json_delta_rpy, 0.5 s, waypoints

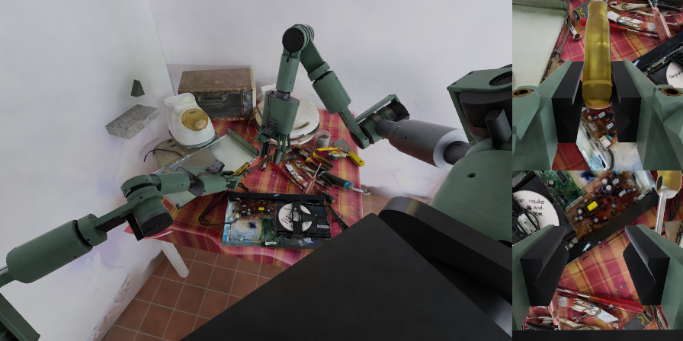R 538 -359 259, -9 22 -97, 93 36 0, 37. L 550 -229 227, 28 -72 -64, -93 -36 0, 17. Base. Head -32 48. Camera 95 -31 804, 57 -35 -75, -53 -85 0

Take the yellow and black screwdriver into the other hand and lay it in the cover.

{"right": {"position": {"x": -22.4, "y": -130.2, "z": -42.9}, "rotation": {"roll": -0.8, "pitch": -0.6, "yaw": 5.1}, "grip": 0.51}, "left": {"position": {"x": 52.6, "y": 76.1, "z": -4.8}, "rotation": {"roll": -1.8, "pitch": 2.7, "yaw": 37.0}, "grip": 0.00}}
